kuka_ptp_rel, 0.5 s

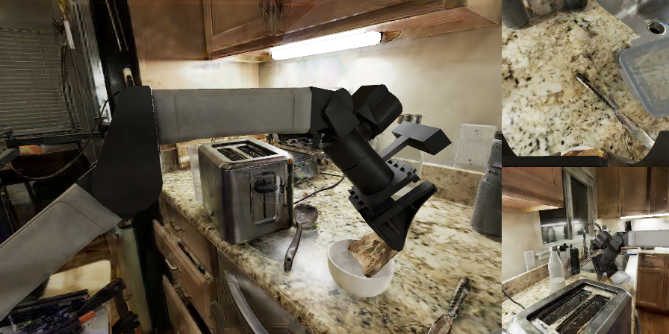R joints -18 145 144 -50 17 18, 561 -219 100, 49 -46 -74, -68 -74 2, 52. Camera 171 -364 341, 58 76 -30, 79 -61 -3

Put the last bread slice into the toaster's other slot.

PTP_REL {A1 -0.02, A2 -8.64, A3 -5.89, A4 6.12, A5 -1.54, A6 -2.63}
GRIP(49.7)
